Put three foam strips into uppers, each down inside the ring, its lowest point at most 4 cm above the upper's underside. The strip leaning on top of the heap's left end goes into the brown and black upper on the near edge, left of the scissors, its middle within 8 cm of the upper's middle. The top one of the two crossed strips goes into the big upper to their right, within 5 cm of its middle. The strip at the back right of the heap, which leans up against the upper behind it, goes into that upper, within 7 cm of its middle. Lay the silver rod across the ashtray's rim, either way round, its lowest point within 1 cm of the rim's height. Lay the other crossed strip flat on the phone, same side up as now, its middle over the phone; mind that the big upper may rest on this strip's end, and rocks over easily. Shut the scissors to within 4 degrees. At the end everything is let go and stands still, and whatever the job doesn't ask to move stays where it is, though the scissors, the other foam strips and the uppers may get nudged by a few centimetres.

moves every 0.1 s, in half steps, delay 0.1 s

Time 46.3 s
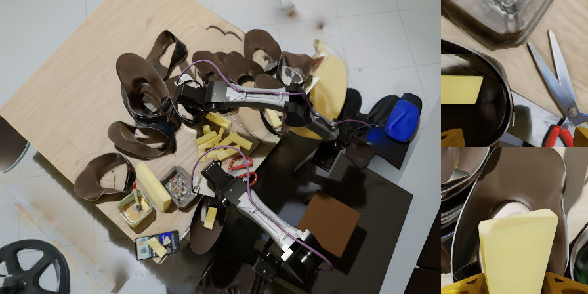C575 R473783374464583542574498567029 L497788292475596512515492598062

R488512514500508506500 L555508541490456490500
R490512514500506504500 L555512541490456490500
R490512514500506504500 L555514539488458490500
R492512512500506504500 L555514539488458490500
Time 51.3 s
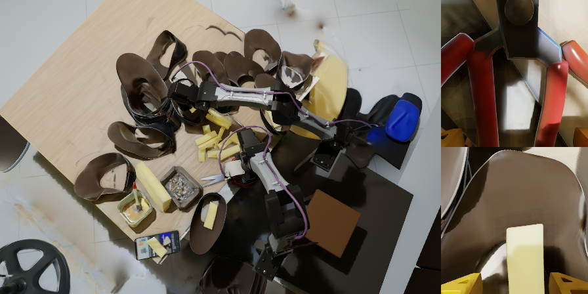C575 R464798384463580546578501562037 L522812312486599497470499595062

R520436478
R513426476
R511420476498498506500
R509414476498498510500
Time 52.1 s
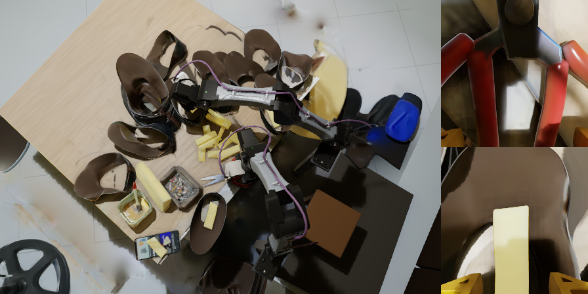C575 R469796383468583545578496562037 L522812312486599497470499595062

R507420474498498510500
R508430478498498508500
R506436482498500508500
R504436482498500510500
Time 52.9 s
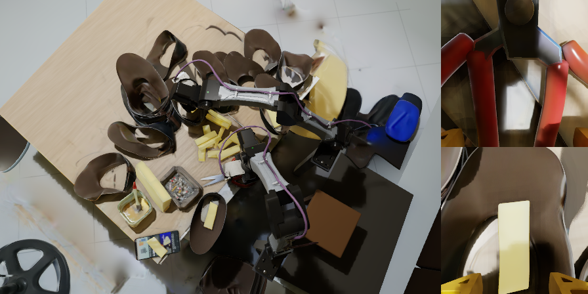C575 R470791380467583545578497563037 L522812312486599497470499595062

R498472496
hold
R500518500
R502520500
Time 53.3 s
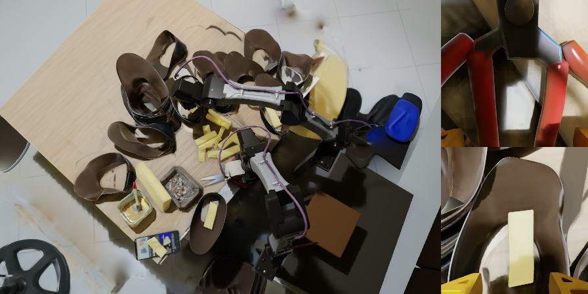C575 R469783379462581545578501563037 L522812312486599497470499595062

R500520500
R500518500
R500518500
R500518502
R500518502
R500516502
R500516502
R518512506 L500500500500500500460
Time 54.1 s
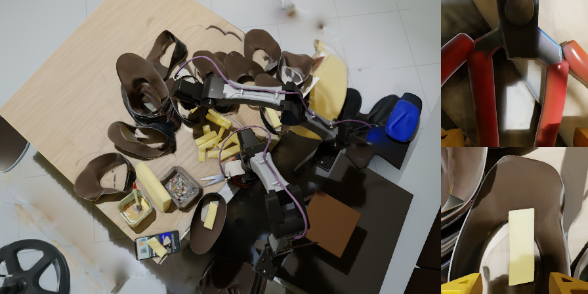C575 R469783379462581544577501563037 L522812312486599497470499595062

R536508509498500494500 L500500500500500500460
R560494511496498494500 L500500500500500500479
R566446517496496504500 L500500500500500500495
R569406526498496514500 L500500500500500500495
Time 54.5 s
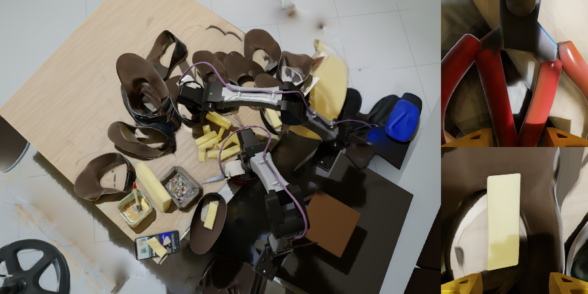C575 R477794378473587541577494564037 L522812312486599497470499595028

R565394533500496518500 L500500500500500500495
R567412529500496514500 L500502500500500500514
R571436522498494508500 L500502500500500500511
R574450520496494506540 L500484500500500500506
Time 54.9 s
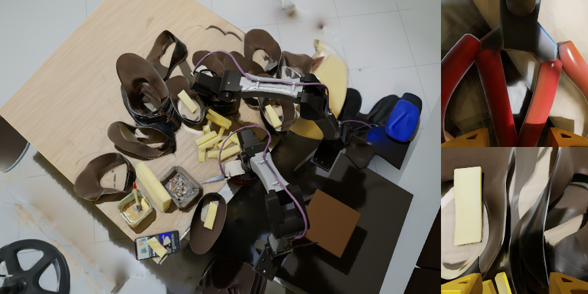C575 R488784381471587539577497564037 L522812312486599497470499595031

R576450520496492504540 L500464500
R576442520498492506536 L502440510500508502500
R574438520498492506516 L504418518500516502500
R578444516498492504509 L509416528498530504500
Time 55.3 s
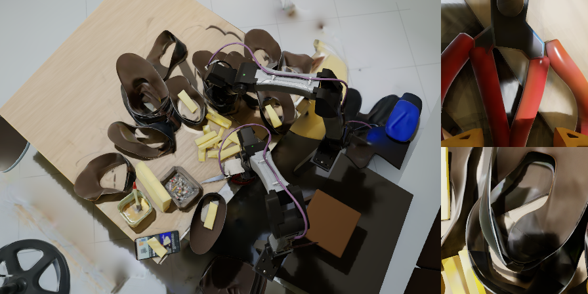C575 R502781385473589535576497565088 L522809314486599498470498595038

R584450516496492502500 L515424534496544504500
R592456512496492498500 L517436536494552504494
R594458510496492496500 L515448536492556506494
R594460508496492496500 L513460534490558506500
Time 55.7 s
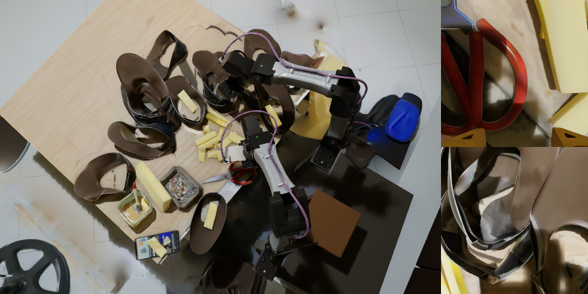C575 R514776388472590533575499566092 L523798324485599505487493599034

R594462508494490496500 L513468534488560508500
R596464508494490496500 L513468536488560508500
R598464506494490494500 L511464540490560508500
R598466502494490494500 L511464540490560508500
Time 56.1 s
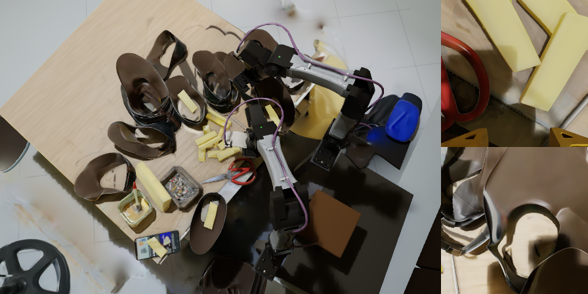C575 R527771392474591530574499567092 L525793332484598508513494599033

R596468500494488494500 L511464540492560508500
R598470498492488494500 L511464540492560510500
R596472498492488494500 L513466542492560508500
R570478492494490496500 L509476526492546508500
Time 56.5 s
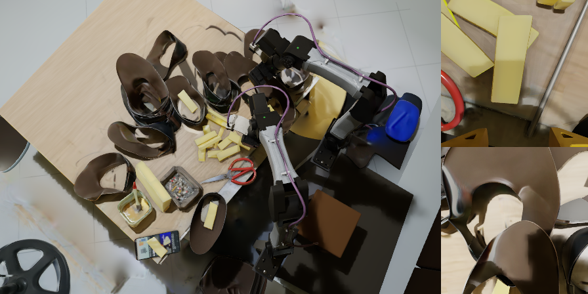C575 R540767395476593528573499568092 L526788341483598513538494592033

R562480489494490496500 L508486522492542506500
R556484487494488496500 L508494518490538506500
R558482491496492496500 L509494524492536504500
R554480491498492498500 L510502522494530504500
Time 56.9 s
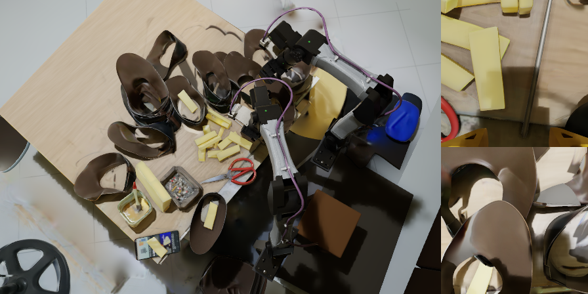C575 R549766397478594524572499570092 L527787347483598515554497584033

R544478487498492500500 L508508512496524502500
R538480487498492500500 L508512508496520502500
R534482487498494500500 L506512510498516502500
R528482485498494502500 L506510512498514502500
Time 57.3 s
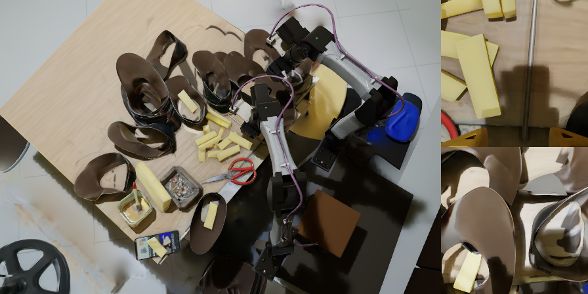C575 R554765398479595523571499571092 L527788348484598514562499579033

R526480487 L506514512500510500500
R526478487 L506514510500508500500
R528478489 L504514512502508500500
R524480489 L504514512502508500500
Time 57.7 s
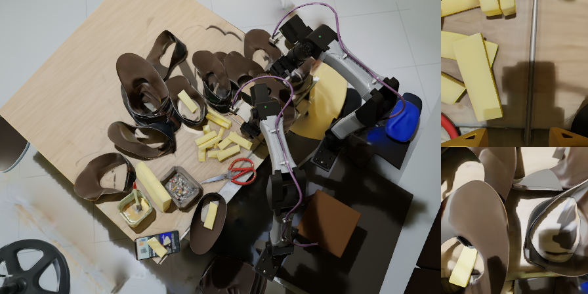C575 R557764398479595522570499571092 L528790348484598513563501577033

R518482488 L504512510502508500500
R514484486 L506512508502506500500
R512484486 L506510506502506500500
R512484486 L506508508502506500500
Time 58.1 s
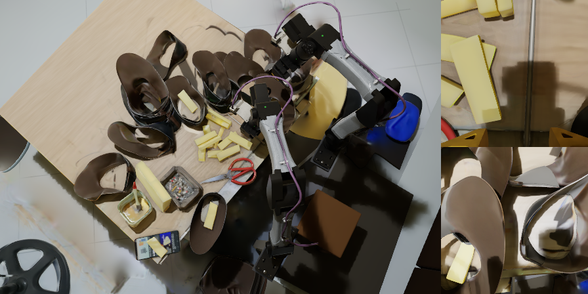C575 R558764398479595521570499572092 L528791349484598513564500577033

R510484488 L506506508502506500500
R510486488 L506504508
R506494492 L504504504
R504502496 L502504502
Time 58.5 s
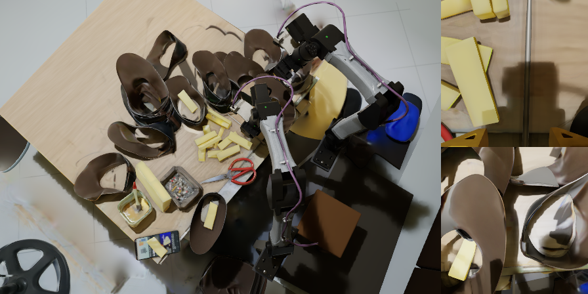C575 R559762397477595522569500572092 L528791349484598514565500576033

R500506500
R500506500
R500504500
hold
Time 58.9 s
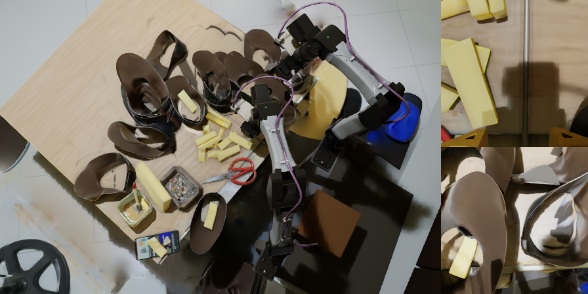C575 R560761396477595522569500572092 L528791350484598514566500575033

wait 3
L500516502
L500530504
L500554508
L498566512
L498548514
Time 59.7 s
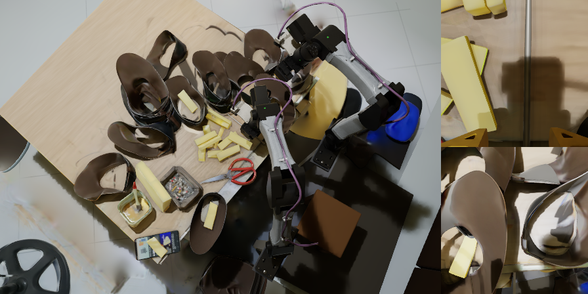C575 R560762396477595522569500572092 L528797350484598513566501575033

L498540518
L498530518506500502500
L498530516
L498532512
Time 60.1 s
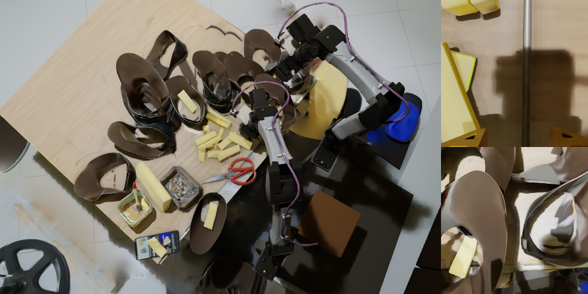C575 R560762396477595522569500572092 L528804351484598513566501575033

L500528510
L500522510
L500518508
L500510506
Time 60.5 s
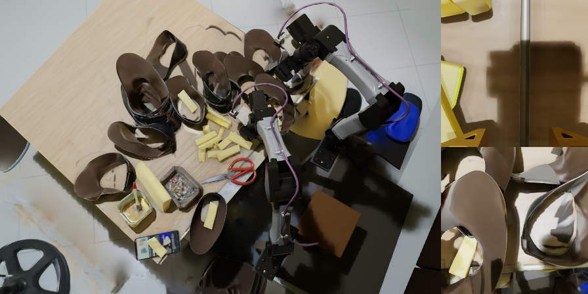C575 R560762396477595522569500572092 L528809352484598513566501575033

L500512504
L500514506
L500516504
L500514502
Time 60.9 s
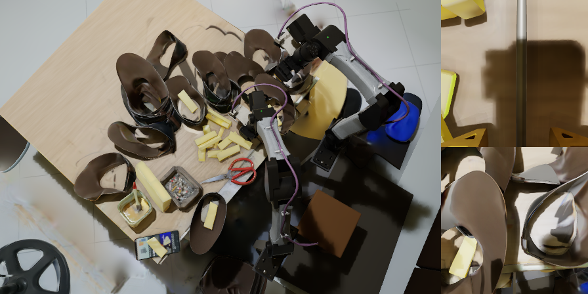C575 R560762396477595522569500572092 L528811353484598514566500575033

L500508502
hold
hold
hold
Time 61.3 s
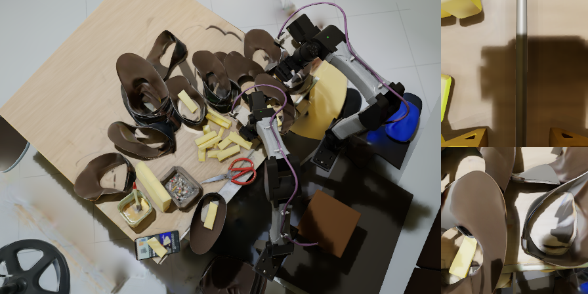C575 R560762396477595522569500572092 L528812353484598513566500575033

L500500502502498500468
L500500502502498500468
L500502500500498500488
L500500498500498500495
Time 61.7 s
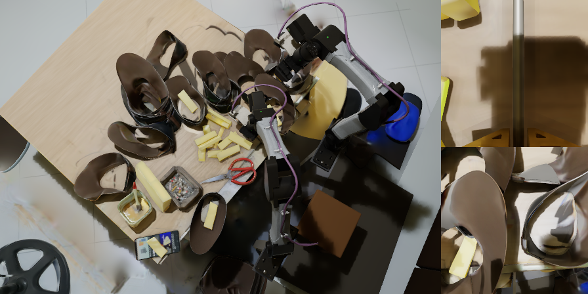C575 R560762396477595521569500572092 L528812353484598514566500575006

L502482498500500500495
L502464496500500500495
L504436494
L504408496
L494388486
L481380474
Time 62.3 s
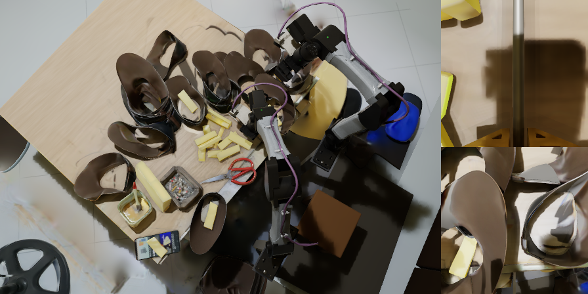C575 R560762396477595521569500572092 L528809353484598513566500575006

L461392453
L447400443504502502495
L427414436504504502495
L424434426
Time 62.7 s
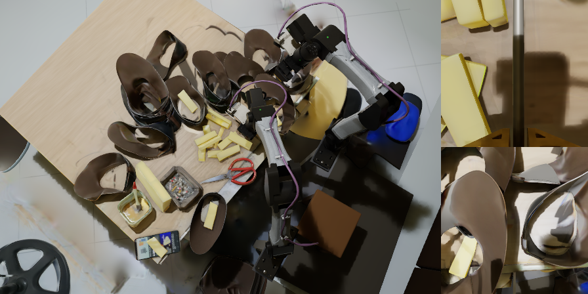C575 R560762396477595521569500572092 L524800350484598514566500575006

L428446426500506500495
L434450427500508500495
L436446433504510500495
L435442437506510502495
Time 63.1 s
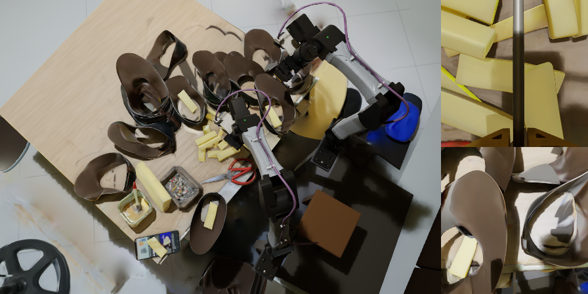C575 R560762396477595521569500572092 L512798339484598511566502575006

L435442439508510502495
L435442441508510502495
L435446441508510502495
L437446441508510502495
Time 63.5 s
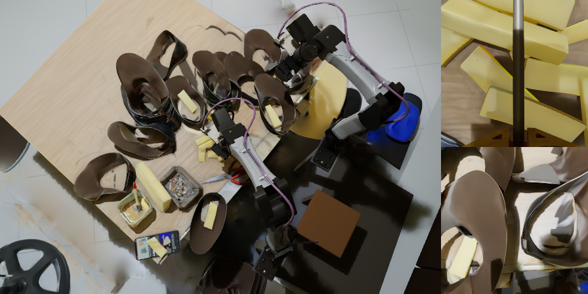C575 R560762396477595521569500572092 L503796331485598510568503574006

L437448439508510502495
L439446439508510504495
L439446439508512504495
L441446439508512504495
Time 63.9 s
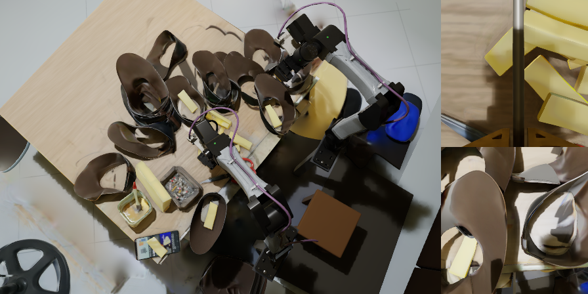C575 R560762396477595521569500572092 L490794321486598511569502573006

L441448439508512504495
L441446439506510504495
L443444441506510504495
L443442443508510504495
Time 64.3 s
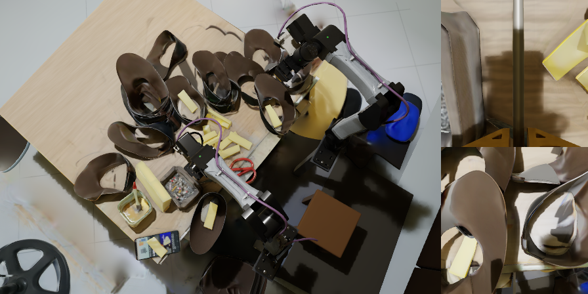C575 R560762396477595521569500572092 L479794312486598511570502571006

L461442463508510504495
L465444467508510504495
L471448471506510502495
L471450471506508502495
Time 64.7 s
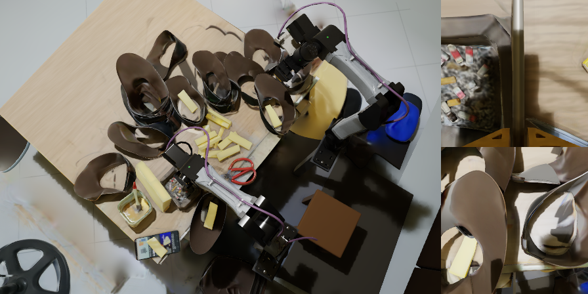C575 R560762396477595521569500572092 L472791306485598512572502569006

L471456469506506502495
L477464472504506500495
L485468476504506498495
L486468480
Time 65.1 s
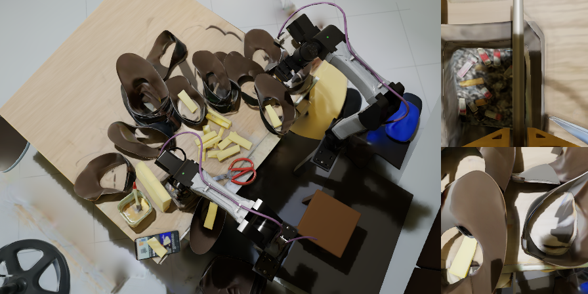C575 R560762396477595521569500572092 L467789302484598514573502568006

L490472484
L492476484
L492478484
L490478482
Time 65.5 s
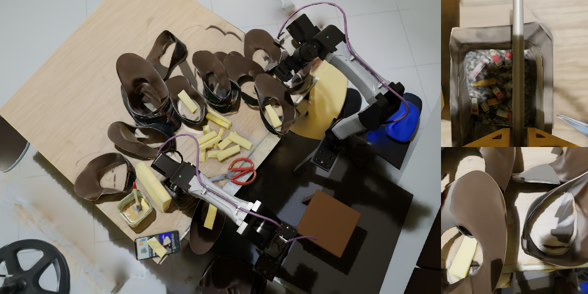C575 R560762396477595521569500572092 L465788300484598514574502567006

L490476484
L494476488
L498476492
L502478494
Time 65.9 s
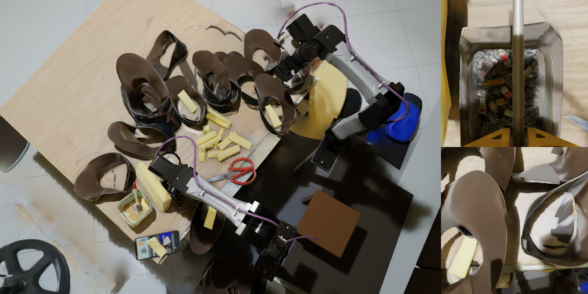C575 R560762396477595521569500572092 L463788299484598514574502567006

L502478494
L500478494
L500482494
L502488494
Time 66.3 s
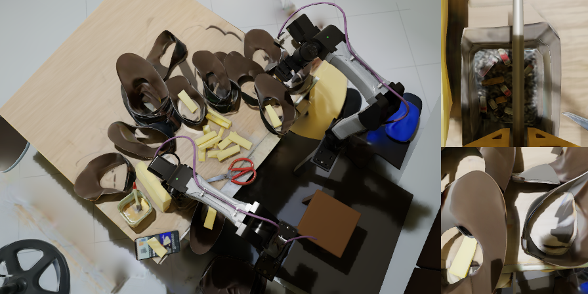C575 R560762396477595521569500572092 L463786299485598515574501567006

L504494498
L502494500
L500494502
L498496502
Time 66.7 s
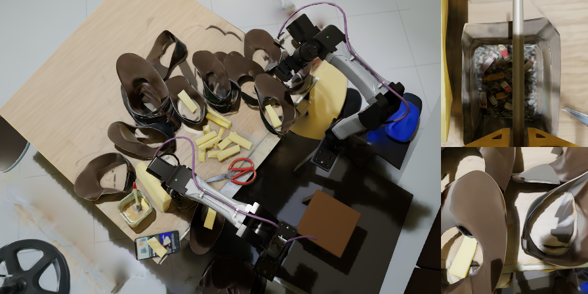C575 R560762396477595521569500572092 L464785298486598515575500567006

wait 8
L500516500500508502495
L502534500500516502495
L504556498498522500495
L502568498500524502495
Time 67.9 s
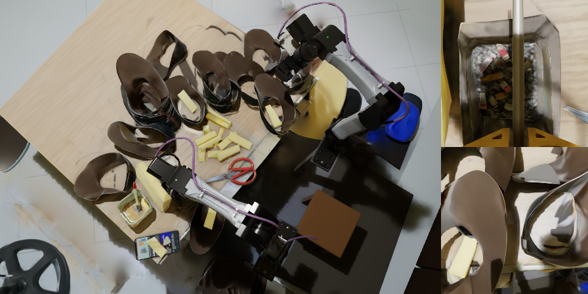C575 R560762396477595521569500572092 L464788298487598515577500564006

L496562502502520504495
L492558504502514504495
L488546506504508504495
L488542506504506504495
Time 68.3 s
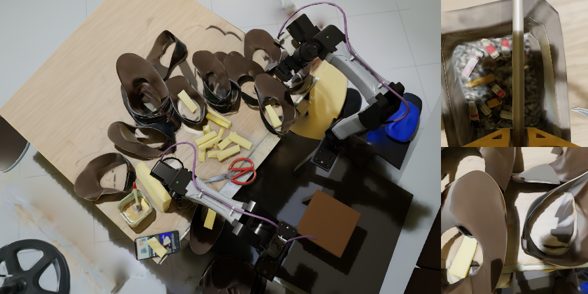C575 R560762396477595521569500572092 L466795297489598515582501557006

L492536504
L494532500
L496528500
L498528498
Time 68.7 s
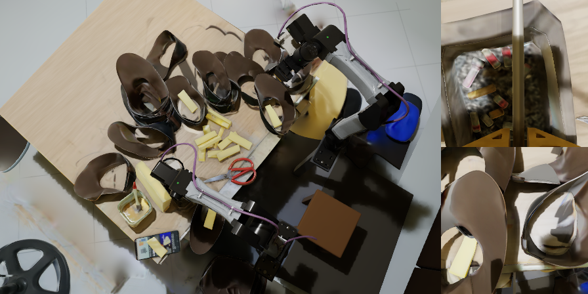C575 R560762396477595521569500572092 L464796298487598517583502555006

L500528498498500496517
L500528498498500496517
L502508498498500496513
L502488496
